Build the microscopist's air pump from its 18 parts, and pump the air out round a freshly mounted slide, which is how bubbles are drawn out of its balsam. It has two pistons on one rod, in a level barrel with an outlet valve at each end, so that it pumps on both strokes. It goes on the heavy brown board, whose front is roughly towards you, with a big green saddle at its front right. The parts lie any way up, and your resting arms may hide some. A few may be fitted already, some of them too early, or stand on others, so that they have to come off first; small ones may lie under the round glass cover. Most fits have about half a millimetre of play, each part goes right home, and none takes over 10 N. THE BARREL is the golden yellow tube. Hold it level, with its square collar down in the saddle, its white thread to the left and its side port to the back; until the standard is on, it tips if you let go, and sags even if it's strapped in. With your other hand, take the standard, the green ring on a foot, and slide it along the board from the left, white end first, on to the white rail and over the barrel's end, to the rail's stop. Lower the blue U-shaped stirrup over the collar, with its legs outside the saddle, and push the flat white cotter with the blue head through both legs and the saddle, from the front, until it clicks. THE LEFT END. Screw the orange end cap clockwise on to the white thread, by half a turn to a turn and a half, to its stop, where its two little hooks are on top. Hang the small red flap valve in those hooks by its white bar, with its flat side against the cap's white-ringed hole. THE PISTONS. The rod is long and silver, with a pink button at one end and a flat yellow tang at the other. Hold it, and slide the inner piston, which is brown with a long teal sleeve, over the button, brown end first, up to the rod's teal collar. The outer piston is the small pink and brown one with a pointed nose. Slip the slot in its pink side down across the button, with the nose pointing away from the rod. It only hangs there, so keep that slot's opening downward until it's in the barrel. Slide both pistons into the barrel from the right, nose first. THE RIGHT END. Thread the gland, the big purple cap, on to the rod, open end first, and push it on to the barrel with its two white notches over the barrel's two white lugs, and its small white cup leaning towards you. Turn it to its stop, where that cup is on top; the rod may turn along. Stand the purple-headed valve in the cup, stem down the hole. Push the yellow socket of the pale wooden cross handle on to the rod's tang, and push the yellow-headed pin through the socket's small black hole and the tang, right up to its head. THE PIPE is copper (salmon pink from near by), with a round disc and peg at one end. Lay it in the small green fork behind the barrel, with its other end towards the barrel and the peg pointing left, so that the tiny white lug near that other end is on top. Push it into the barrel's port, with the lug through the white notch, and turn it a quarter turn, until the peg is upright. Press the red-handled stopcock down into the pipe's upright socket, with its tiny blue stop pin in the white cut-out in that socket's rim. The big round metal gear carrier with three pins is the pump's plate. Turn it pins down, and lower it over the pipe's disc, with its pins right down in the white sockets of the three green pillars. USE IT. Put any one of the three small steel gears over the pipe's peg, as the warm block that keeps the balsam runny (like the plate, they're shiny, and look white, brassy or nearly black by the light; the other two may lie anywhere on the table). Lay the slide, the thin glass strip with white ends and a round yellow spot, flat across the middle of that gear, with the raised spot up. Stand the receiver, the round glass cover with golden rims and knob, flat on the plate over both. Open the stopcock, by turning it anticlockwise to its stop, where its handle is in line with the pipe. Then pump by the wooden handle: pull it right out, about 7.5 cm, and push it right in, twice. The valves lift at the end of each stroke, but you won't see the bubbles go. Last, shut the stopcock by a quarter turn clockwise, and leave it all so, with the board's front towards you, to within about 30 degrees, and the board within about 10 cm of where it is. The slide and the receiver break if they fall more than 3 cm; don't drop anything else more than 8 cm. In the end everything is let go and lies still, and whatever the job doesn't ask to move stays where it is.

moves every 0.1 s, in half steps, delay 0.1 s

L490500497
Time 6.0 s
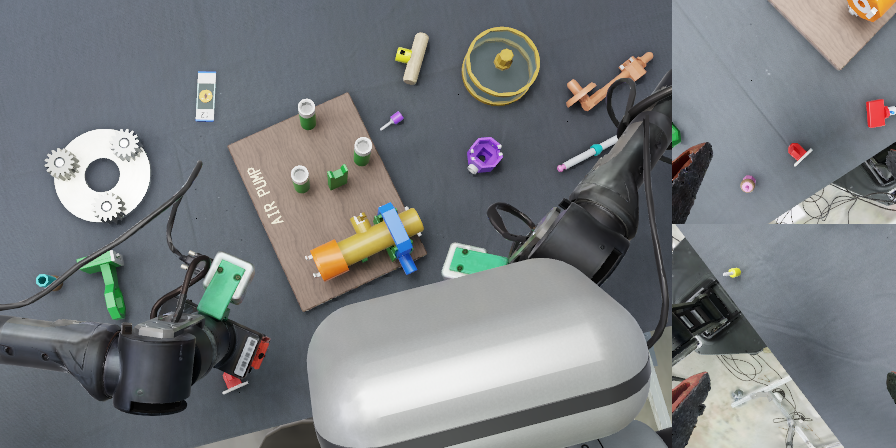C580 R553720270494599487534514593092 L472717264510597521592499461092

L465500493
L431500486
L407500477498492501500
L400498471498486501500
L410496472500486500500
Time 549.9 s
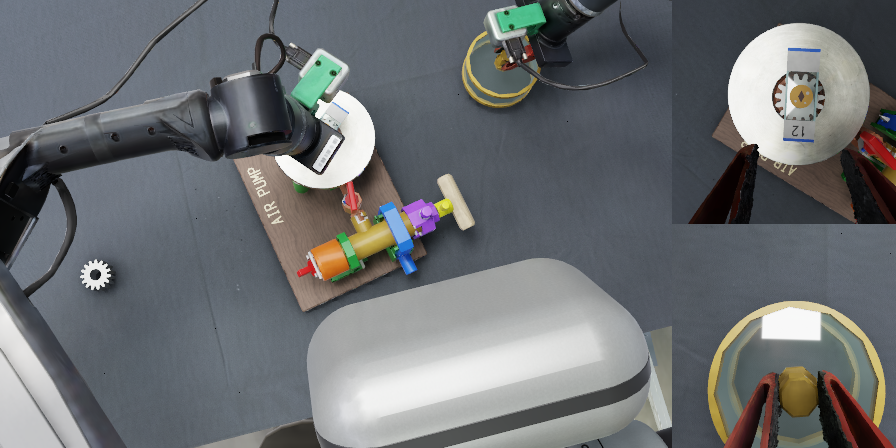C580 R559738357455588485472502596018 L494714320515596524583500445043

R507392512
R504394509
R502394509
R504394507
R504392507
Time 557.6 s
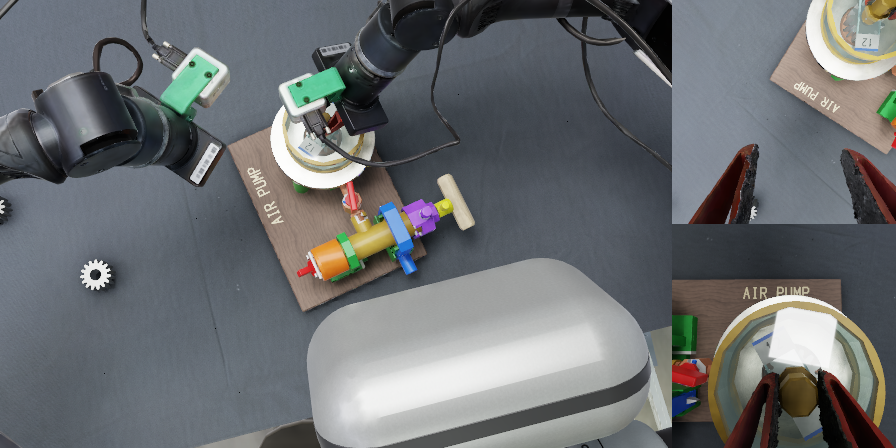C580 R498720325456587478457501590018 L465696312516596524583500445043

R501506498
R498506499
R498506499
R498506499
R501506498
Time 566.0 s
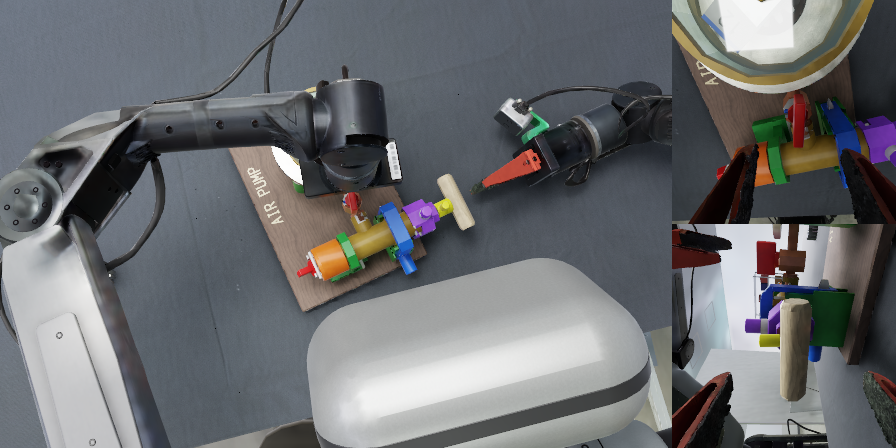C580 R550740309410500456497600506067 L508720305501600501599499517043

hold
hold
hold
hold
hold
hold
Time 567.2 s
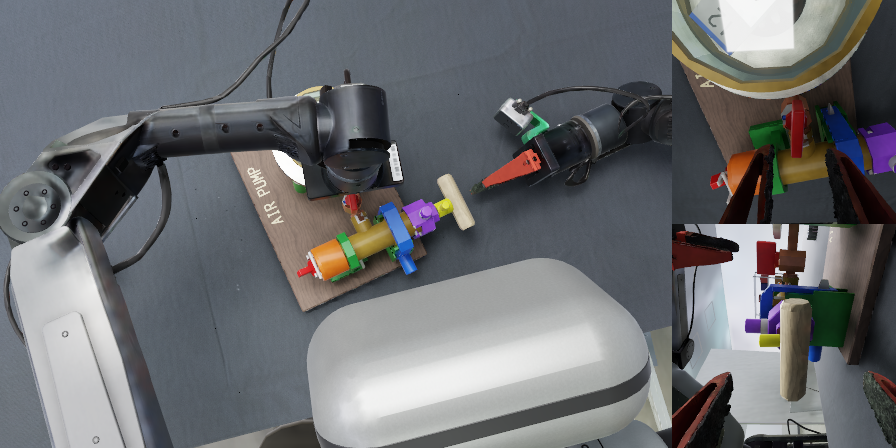C580 R550740309410500456497600506067 L508724305501600501598499518026

L501518498
L501516498
L501514498
L501512498
L501512498
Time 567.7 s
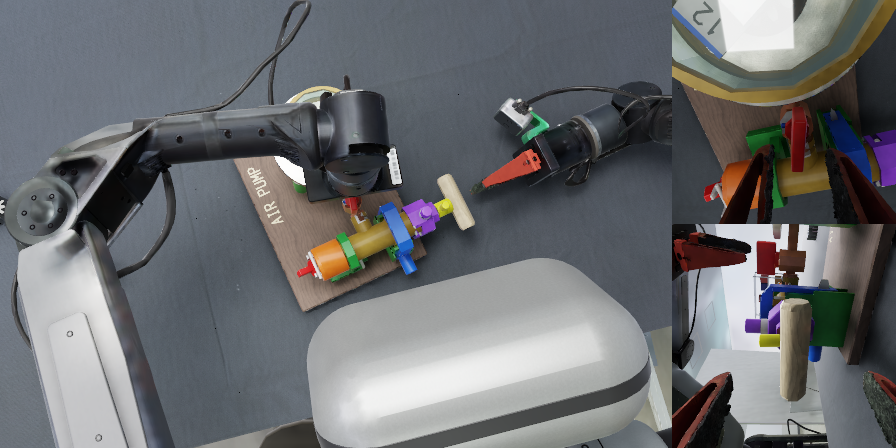C580 R550740309410500456497600506067 L508727305501600501598499518026

L501512498
L501510498
L501510498
L500506500
L500506500
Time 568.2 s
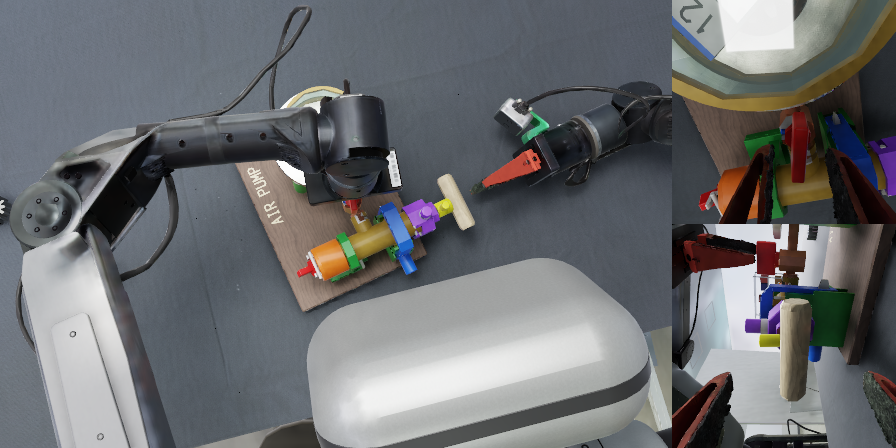C580 R550740309410500456497600506067 L508729305501600501598499518026

L500508500
L501508498498500499500
L501508498
L501508498
L501510498
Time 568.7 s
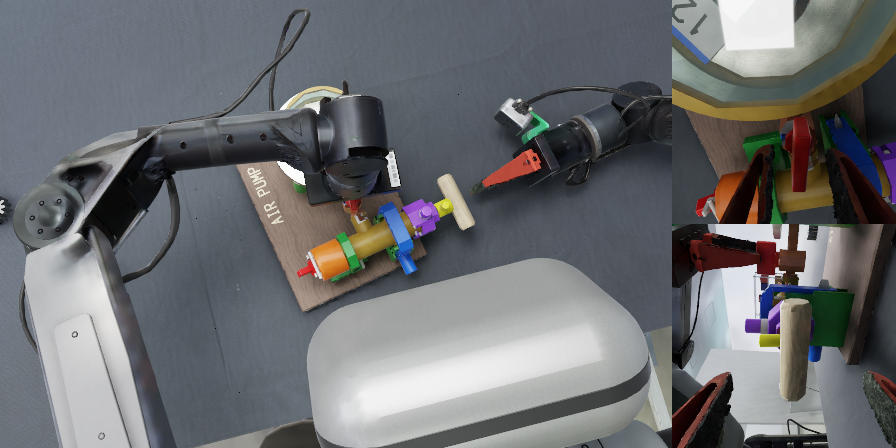C580 R550740309410500456497600506067 L508731305501600500598499519026

L501510498
L500508500
L500504500
hold
hold
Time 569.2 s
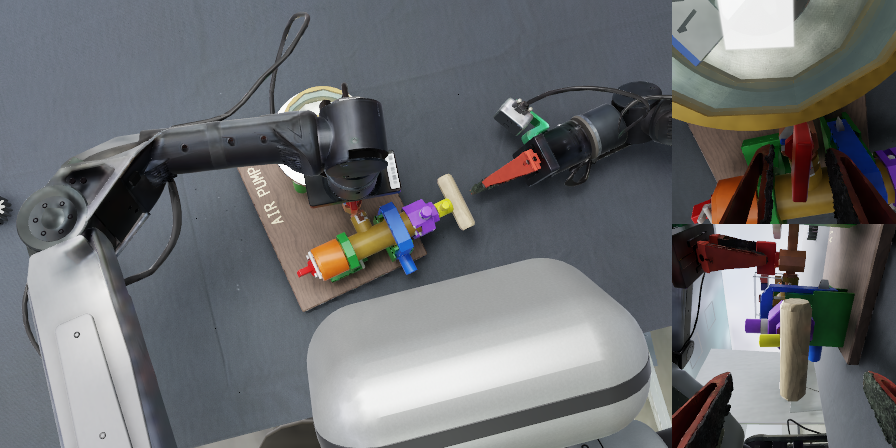C580 R550740309410500456497600506067 L508733305501600500598499518026

hold
hold
L500500500500500500474
L500500500500500500474
L500500500500500500488
L500500500500500500494
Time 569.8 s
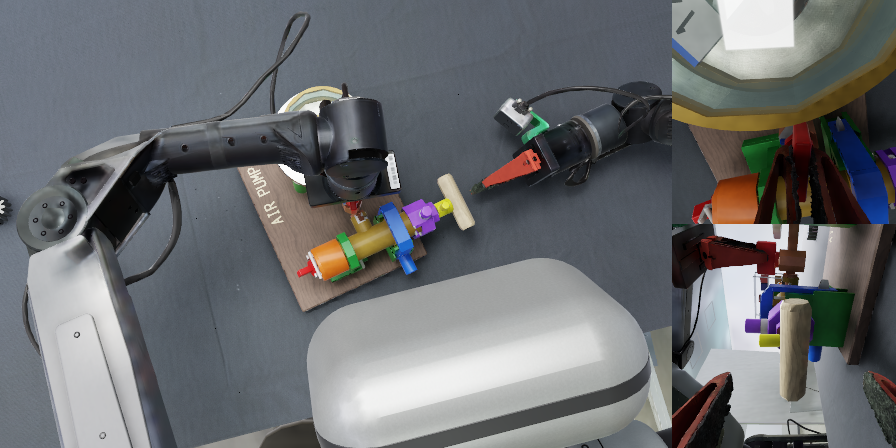C580 R550740309410500456497600506067 L508733305501600500598499518007

L500500500500500500494
L500500500500500500494
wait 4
L500502500501488498494
L500502500501474498494
L500502500501476498494
L500502500501484498494
L500502500501484498494
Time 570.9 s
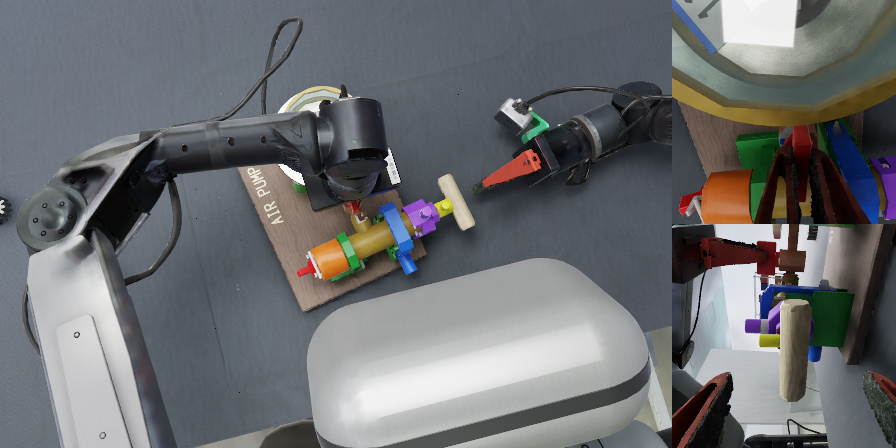C580 R550740309410500456497600506067 L508733305501600500595499532007

L500502500500484500493
L500500500500484500493
L500500500501486498493
L500500500501486498493
L500502500501484498493
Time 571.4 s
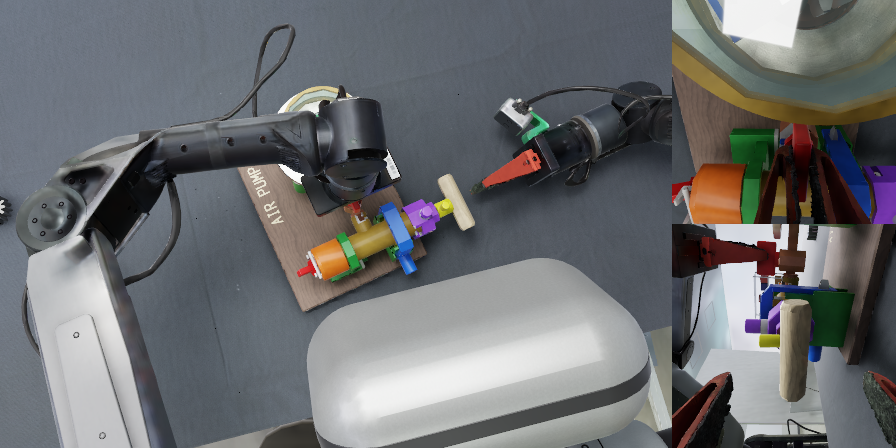C580 R550740309410500456497600506067 L508733305501600500590499544007

L500500500500484500493
L500500500500484500493
L500500500500500500493
L500500500500500500493
hold
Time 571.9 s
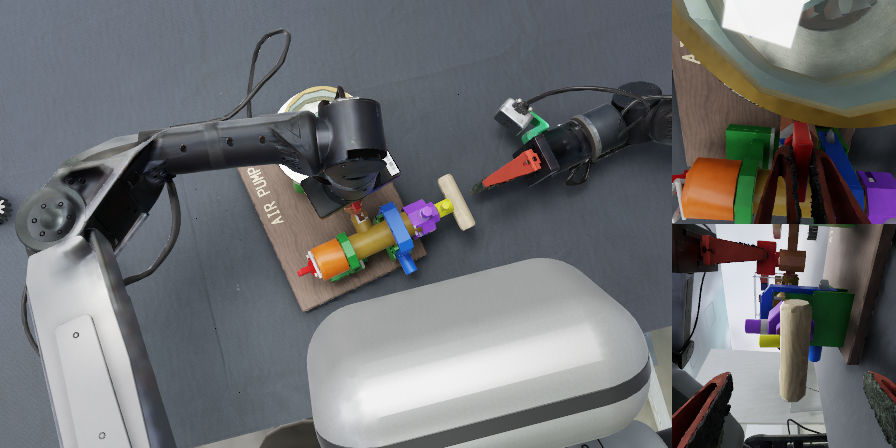C580 R550740309410500456497600506067 L508733305501600500587499549007

hold
R495500497500500500471
R487500493500500500471
R482500489500498500483
R481498487
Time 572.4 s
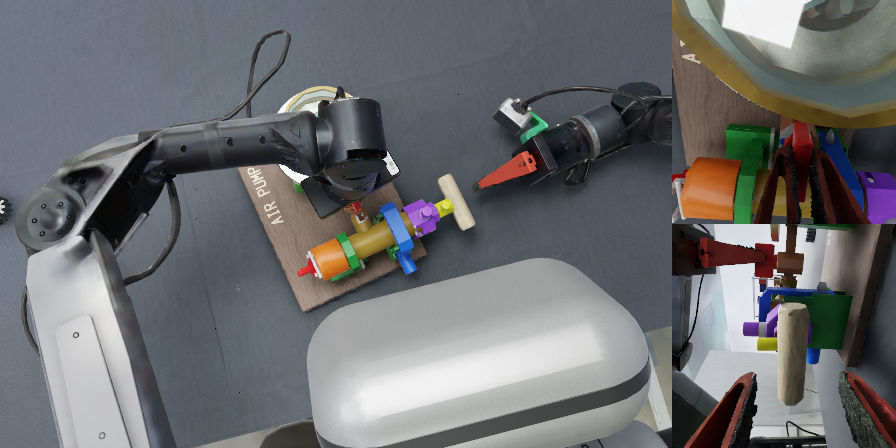C580 R549740309410501457498600506039 L508733305501600500587499550007

R479498486
R481496487
R483498487
R485500488
R485500488
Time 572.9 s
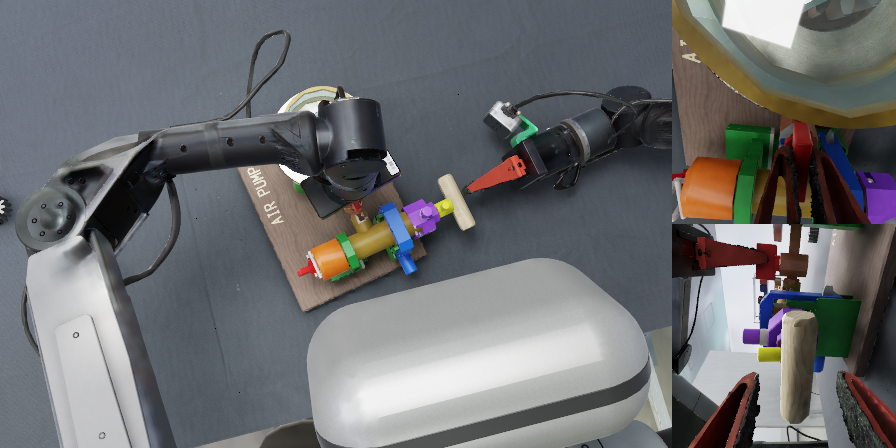C580 R546740308410500457497600506038 L508733305501600500586499550007

R485500488
R487500488
R488500491
R490500491
R490498491
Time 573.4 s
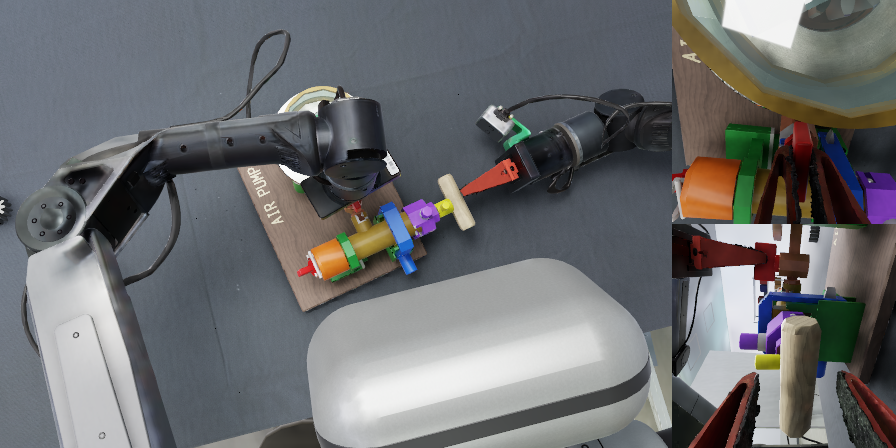C580 R544740307410500457497600506038 L508733305501600500586499551007

R490500491
R490500491
R490500491
R490500489
R492500492
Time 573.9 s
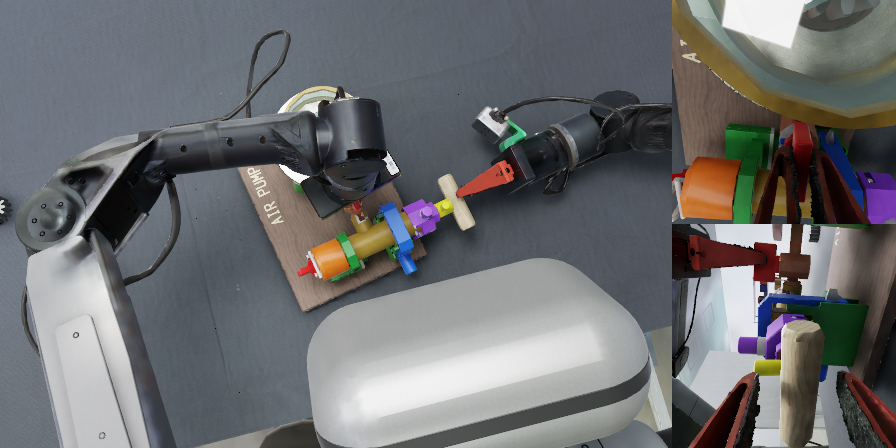C580 R542740306410500457497600506038 L508733305501600500586499551007

R492500492
R492500492
R490498491
R490498491
R492500492
